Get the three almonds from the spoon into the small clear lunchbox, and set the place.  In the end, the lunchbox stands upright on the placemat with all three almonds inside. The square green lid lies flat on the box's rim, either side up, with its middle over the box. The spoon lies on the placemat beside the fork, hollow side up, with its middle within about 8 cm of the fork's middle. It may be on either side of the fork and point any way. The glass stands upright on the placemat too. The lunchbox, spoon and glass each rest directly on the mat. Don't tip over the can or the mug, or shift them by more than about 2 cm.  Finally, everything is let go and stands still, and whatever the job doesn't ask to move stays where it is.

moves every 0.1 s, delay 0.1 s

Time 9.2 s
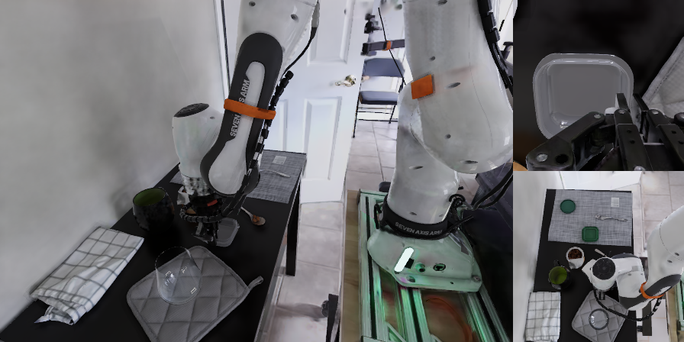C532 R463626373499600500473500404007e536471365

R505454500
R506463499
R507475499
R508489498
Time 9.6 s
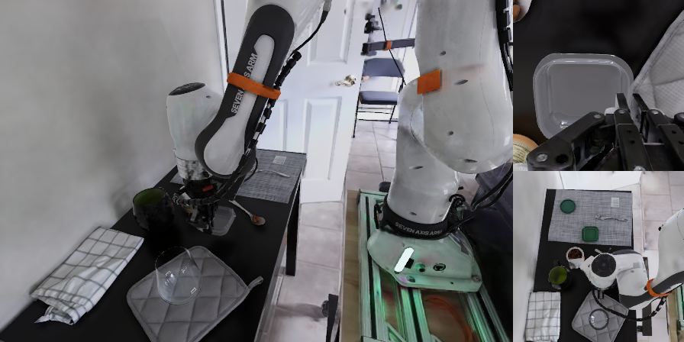C532 R462615373498600500473500404007e543468364

R508498498
R507502498
R506502499
R504501499
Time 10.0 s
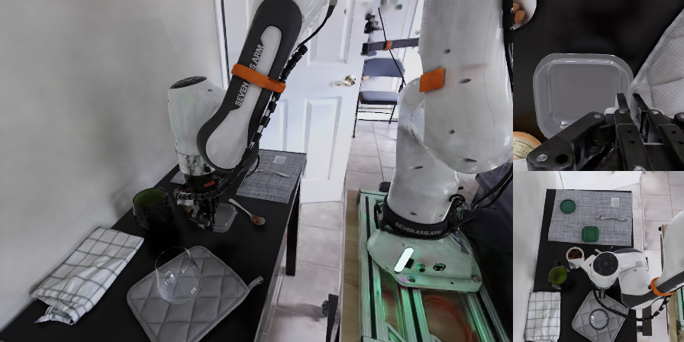C532 R463615373499600500473500404007e545467364

hold
hold
hold
hold
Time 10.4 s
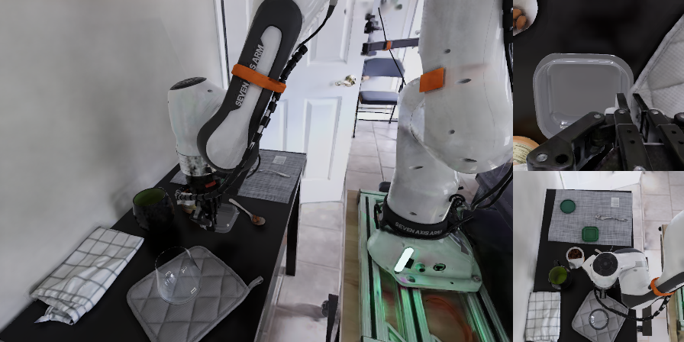C532 R464615373500600500473500404007e545467364

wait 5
R504500510
R509500520
R515500532
R520500540
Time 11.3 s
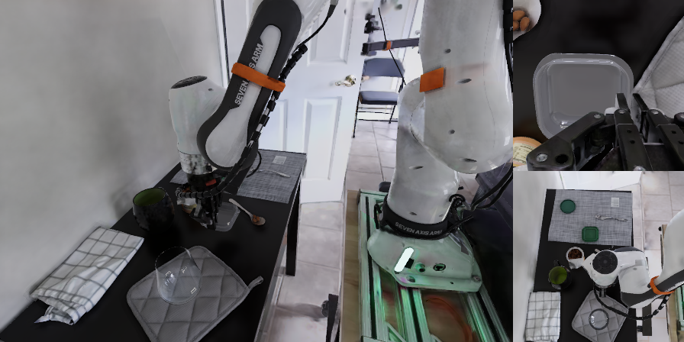C532 R465615376500600500471500404007e546466365

R523500544500499500492
R524500544
R524500542
R523500541500499501492
